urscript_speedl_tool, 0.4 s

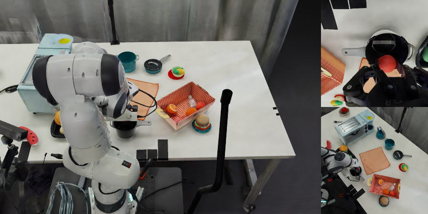R -170 1055 851, 0 98 22, -100 0 -1, 48. Camera 1157, 0 76 65, 100 0 0

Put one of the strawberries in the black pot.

speedl(in_tool([0.011, -0.002, 0.046, 0.00, 0.00, 0.00]), a=5)
rq_move(230)
